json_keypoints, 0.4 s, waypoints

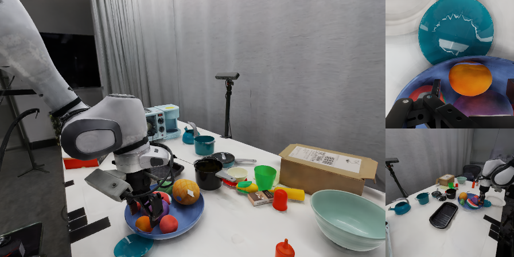R 462 -22 49, 0 -1 -100, -34 94 -1, 81. Camera 353 -469 440, 52 80 -29, 83 -56 -5
{"arm": {"points": [461.6, -20.9, 168.8, 478.5, -69.8, 49.3, 444.5, 25.7, 48.4]}}

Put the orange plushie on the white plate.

{"arm": {"points": [461.9, -22.2, 149.2, 478.2, -70.8, 29.3, 444.4, 25.5, 29.1]}}
